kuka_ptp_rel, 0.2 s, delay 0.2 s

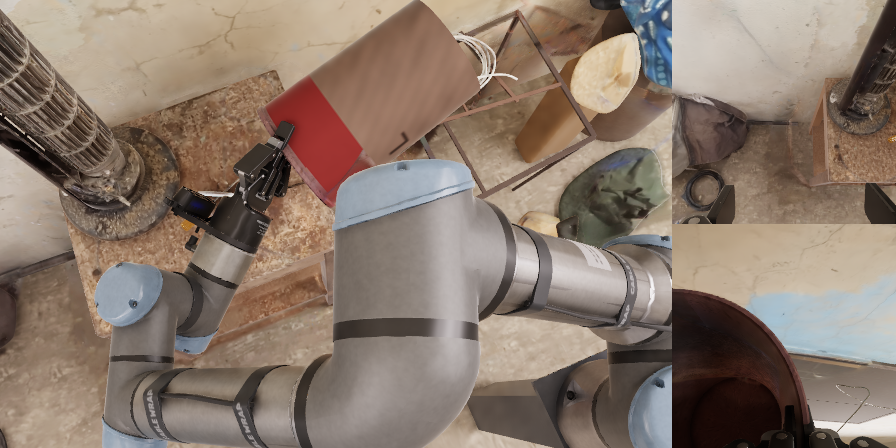R joints -23 -142 -81 -163 29 100, 518 -79 227, 64 -74 21, 2 29 96, 7. L joints -44 -53 -111 -85 71 42, 370 424 511, 47 1 -88, 0 -100 -1, 88. Camera 166 -10 1050, 24 -10 -97, -38 -93 0

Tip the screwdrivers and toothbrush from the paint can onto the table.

R: PTP_REL {A1 -0.92, A2 11.71, A3 -11.14, A4 19.96, A5 3.85, A6 -13.71}
R: GRIP(0.1)
